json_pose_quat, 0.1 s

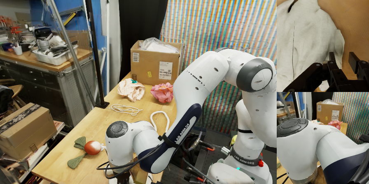R 397 453 46, 0 -1 -100, -30 95 -1, 26. Camera 125 773 784, 46 -71 -54, -84 -54 0
{"arm": {"position": [0.397, 0.453, 0.046], "rotation": [0.002, 0.151, -0.988, 0.004], "gripper": 0.026}}

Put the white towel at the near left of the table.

{"arm": {"position": [0.403, 0.433, 0.116], "rotation": [0.003, 0.151, -0.989, 0.001]}}
